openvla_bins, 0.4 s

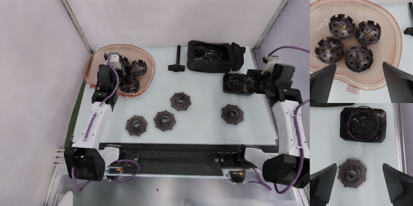R 469 -84 828, 12 -38 92, 99 7 -10, 85. L -172 -146 878, 6 -66 75, 100 0 -8, 85. Camera 950, -6 -46 -88

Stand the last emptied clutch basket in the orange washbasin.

128 128 128 128 128 128 255 125 136 121 127 125 127 255
